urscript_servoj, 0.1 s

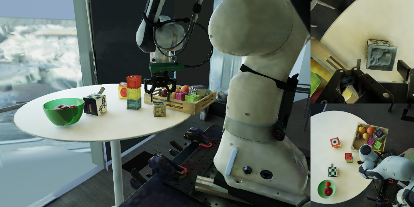R joints -24 10 -1 -146 2 155 17, 414 -202 66, 1 0 -100, 68 73 1, 70. Camera -82 476 325, 58 -75 -31, -79 -61 0
servoj([-0.4274, 0.1676, -0.0216, -2.5440, 0.0378, 2.7047, 0.2940])
rq_move(50)

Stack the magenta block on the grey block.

servoj([-0.5132, 0.1508, -0.0668, -2.4327, 0.0256, 2.5683, 0.0277])
